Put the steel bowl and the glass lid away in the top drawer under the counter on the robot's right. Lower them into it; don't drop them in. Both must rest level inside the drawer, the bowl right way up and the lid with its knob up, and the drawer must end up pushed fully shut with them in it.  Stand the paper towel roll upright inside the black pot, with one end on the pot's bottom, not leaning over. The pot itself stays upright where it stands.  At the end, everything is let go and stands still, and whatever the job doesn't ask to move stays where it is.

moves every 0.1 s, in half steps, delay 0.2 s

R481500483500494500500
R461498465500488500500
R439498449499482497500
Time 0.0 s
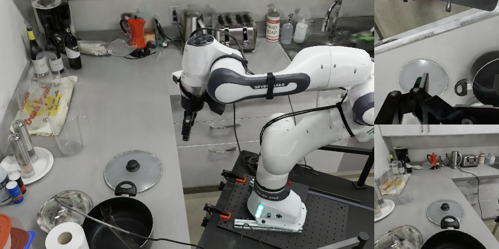C540 R499704474490599504480502402087e624647459

R425496436498476495500
R416492432496472494495
R410490430496468492495
R407488432494466492494
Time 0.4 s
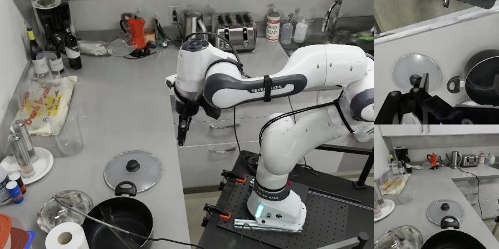C540 R495705469489599505486503401087e621645461

R407488432494464492500
R405486431494462492495
R405486431494460492500
R405486431496458492495
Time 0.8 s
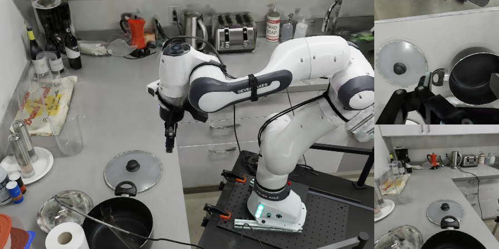C540 R483704460491600503504503400079e608637464

R405486431496456492500
R405486433498456493495
R404486435499454491500
R403486439501454492494
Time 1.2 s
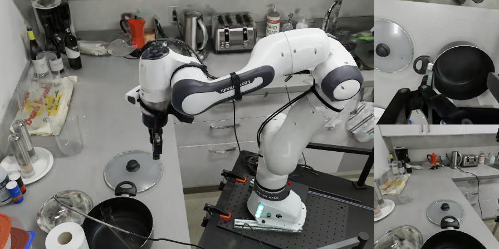C540 R472703450494600500524502403073e595632466

R404486441503452492500
R405486444505452493493
R407486444505450493500
R412484444505450491494
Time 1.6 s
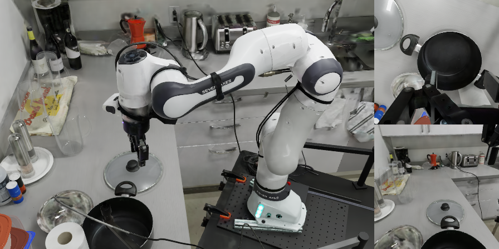C540 R462702442495600498542500409066e582630468

R413484444505450491500
R412484442505450491493
R412484442505450493500
R413486440505452493500
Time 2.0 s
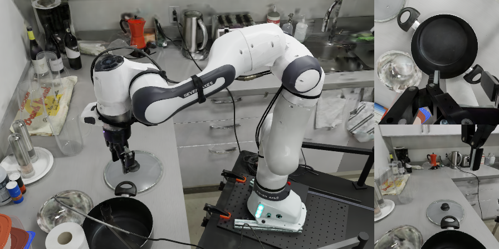C540 R449701432497600499564501423059e566630468

R413486440502452494500
R414488438502452494500
R414488436502452494500
R417490435504454495500
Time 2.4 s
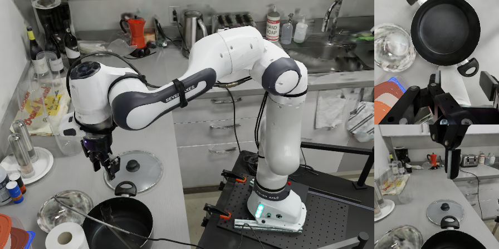C540 R440700425498600499579501438056e553633467

R418492431503454497500
R424498427503456497500
R428500422501458496500
R435506418501460496500
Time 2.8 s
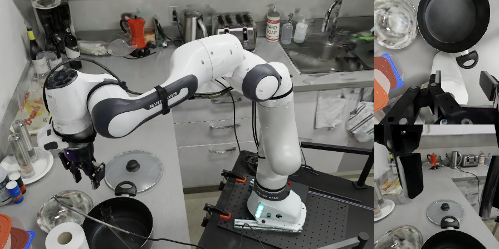C540 R428700414499600499592501460056e537639464

R440510416501460496500
R449518415501464498500
R458522415501466498500
R469516443501476498500
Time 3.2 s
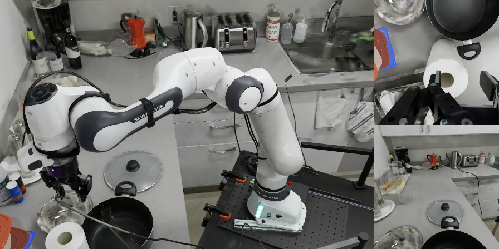C540 R422701403499600500597501477056e527647460

R477518450501478498500
R483518458501480498500
R488516462501482498500
R491512471503486499500
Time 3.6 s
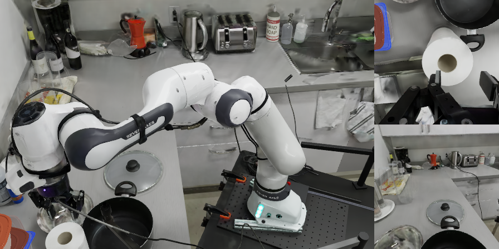C540 R418706391500600499600500492056e519655453

R493514478502488501500
R493514485502490501500
R493512489502490501500
R493512489501492503500
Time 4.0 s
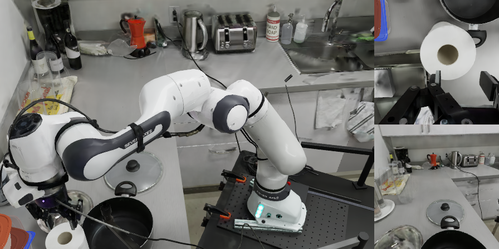C540 R418709387501600499600499497056e517658451

R491514488501492503500
R491514488501492503500
R491516488501492503500
R491514490501492504500
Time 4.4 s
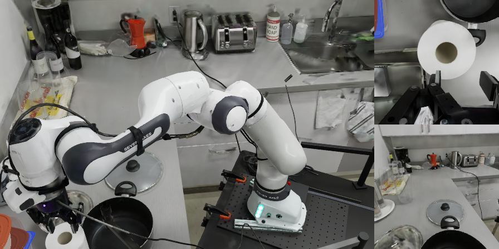C540 R419712385502600499600498500056e516659450

R490510492501494504500
R489504496502494505500
R490500499502496505500
R490500499502496505500
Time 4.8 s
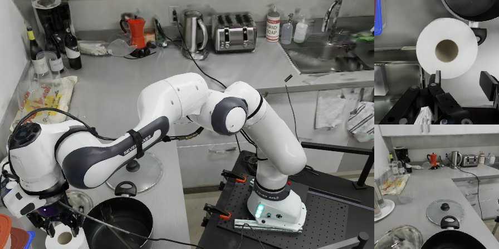C540 R419714384502600499600498502056e516660450

R490500499
R492500497
R494500498
hold
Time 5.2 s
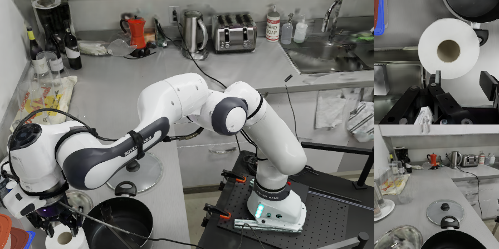C540 R418714384501600500600499503056e516660450

hold
hold
hold
R502504507498488499500
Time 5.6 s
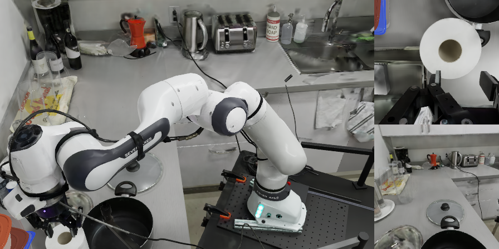C540 R418714384500600501600500504056e516660450

R505508515498476499500
R510514527498464499500
R515516537501458498500
R521516543503454499500
R527512545503452499500
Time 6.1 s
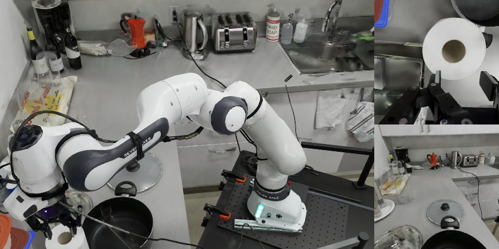C540 R417716385500600499599500516056e516659451

R530512547502450501500
R534514548502450501500
R535528546502456501500
R534542543503462499500
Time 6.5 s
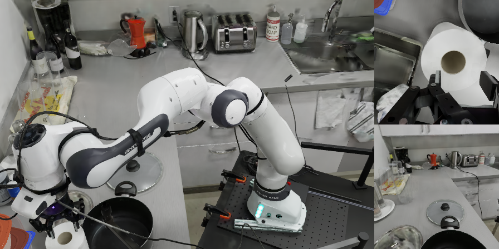C540 R417718389500600499592500540056e517657455

R531554532503476499500
R527560524503486499500
R526556517503494499500
R522548516
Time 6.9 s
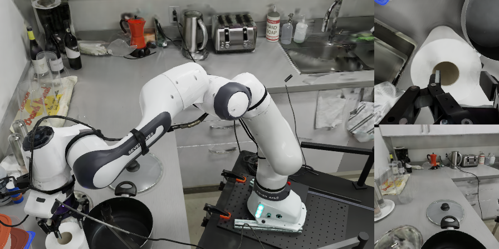C540 R418724393500600499583501556056e519653459

R520540515
R516532516
R513518517502502501460
R511508517502502501460
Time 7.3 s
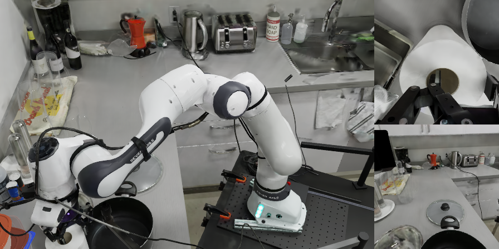C540 R420732393501600499581500558056e519653460

R511502517502502501460
R511500517502502501460
R511500517502502501467
R511500517502502501472
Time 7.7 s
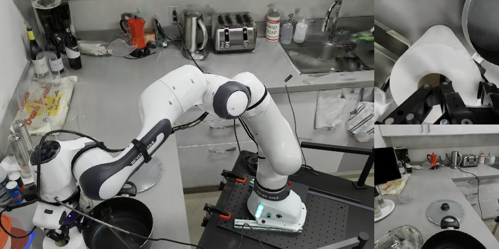C540 R420734393501600499581500559030e519653460

R510500514502502501472
R509498512502502501472
R508498507
R505498504
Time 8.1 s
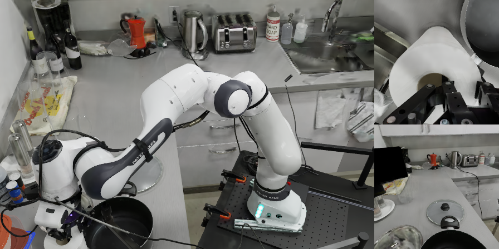C540 R420734394500600500581500558027e519652460

hold
hold
R499478497
R497458497
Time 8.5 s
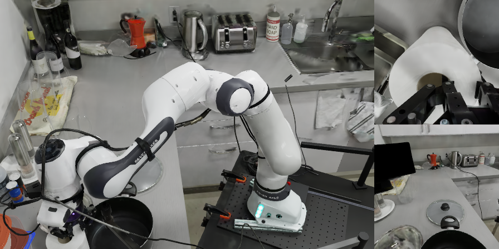C540 R422734395500600501581500559027e521651461

R494422498
R494392498
R493370495
R495360490
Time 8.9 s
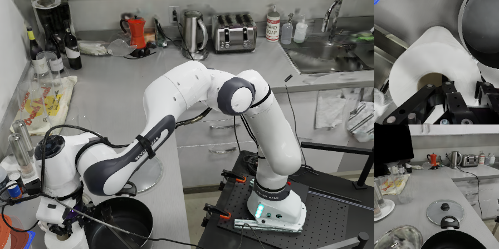C540 R421729396498600501581501558027e522650461

R496360486496498494490
R495366485494498494490
R495408485494496492490
R493448485494496492490
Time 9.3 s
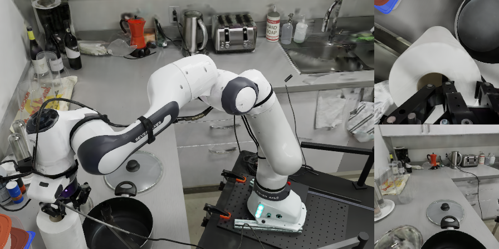C540 R420710397497600503583501556027e523649459

R491486482494496492490
R489506483494496492490
R490508486494496492490
R491504488496496492490
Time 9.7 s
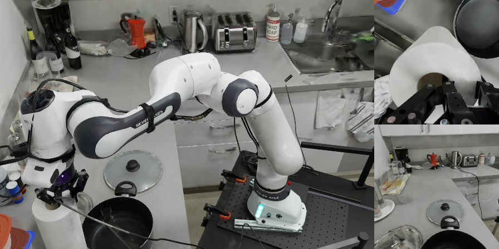C540 R420700397497600502583501556027e523650458

R491494488495498496490
R488484492
R487474495495500502490
R491472501
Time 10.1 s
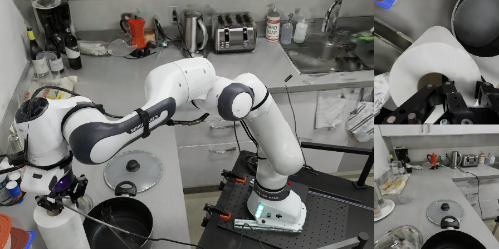C540 R421704396501600502581498558027e520653457

R495478502
R497488501
hold
R502504501
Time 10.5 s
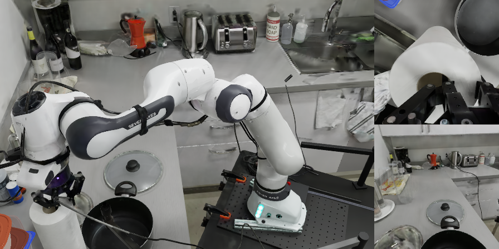C540 R419701395500600500581500558027e519654456

R502506501
R502506501
R501504503
R501504503
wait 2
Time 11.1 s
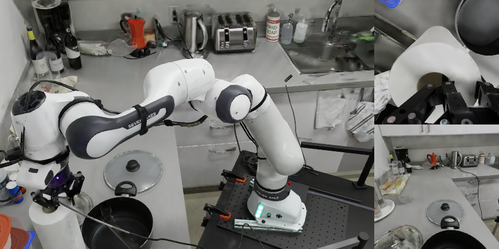C540 R419701395500600500581500558027e519654456

R515492518500504500490
R528480535500508500490
R544468556500514500490
R554458570501518503490
R562456577501522504490
R567460576502526505490
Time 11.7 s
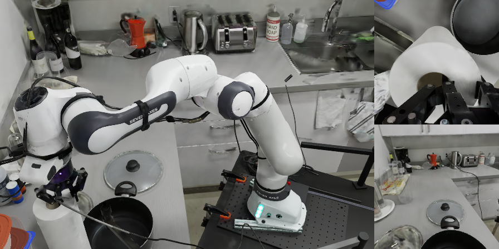C540 R422699399502600500583498556027e522651458

R569468577502528505490
R570476578502530505490
R570486578502532505490
R570494579502532505490
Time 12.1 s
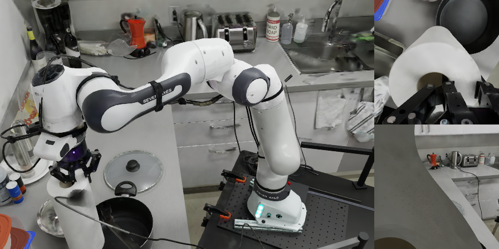C540 R429693408503600499587498549026e531643464

R569506581502532505490
R567516581502530505490
R565534576502530505490
R562550570502528507490
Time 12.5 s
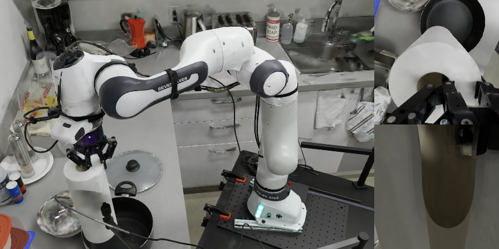C540 R437690419503600499592498538026e544636467

R551570554502524507490
R541584542502520507490
R527594526502516505490
R518600515502512505490
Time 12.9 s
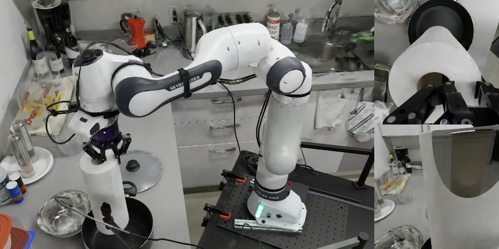C540 R446696429503600499596498527026e557632468

R510602508502508505490
R507600505502508505490
R505596504502506505490
R503586503501506504490
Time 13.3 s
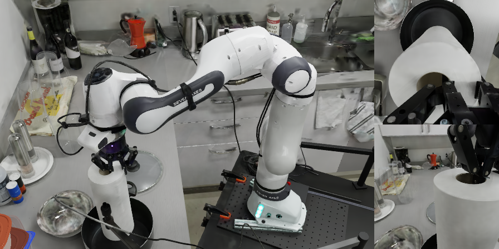C540 R448710431502600499597498524026e560631467

R500570500501506504490
R498560499501506504490
R496550499502504505490
R496544499502504505490
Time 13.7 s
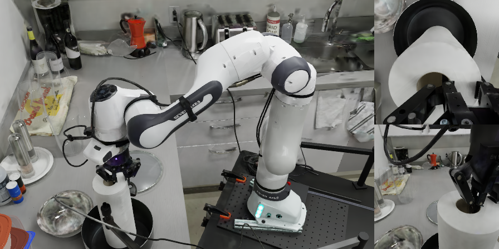C540 R449721432502600499597498523026e560631467

R496540499502504505490
R496532499502504505490
R496528499503504503490
R496526499503504503490
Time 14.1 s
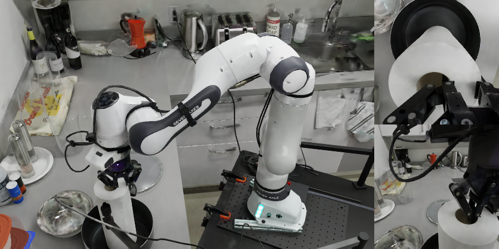C540 R449727432502600498597499523026e559631468

R494526498503504503490
R494528498502504505490
R494528498504504506490
R496522499504502506490
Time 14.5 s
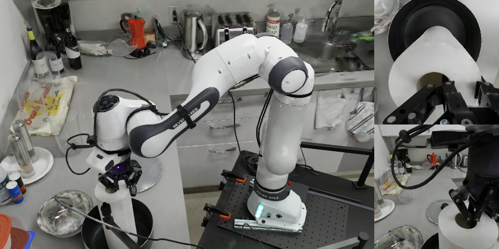C540 R449730432502600498597498523026e558631468

R496516499505502504490
R496510499505502504490
R494508498505502504490
R494508498505502504490
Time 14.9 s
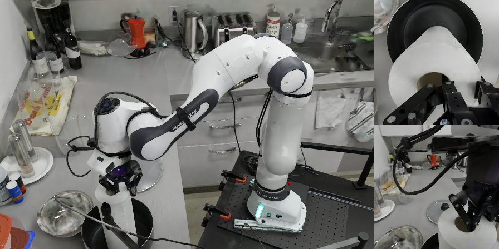C540 R449732432502600498597498522026e557631468

R494508498505502504490
R496508501505502504490
R497506503
R499504504
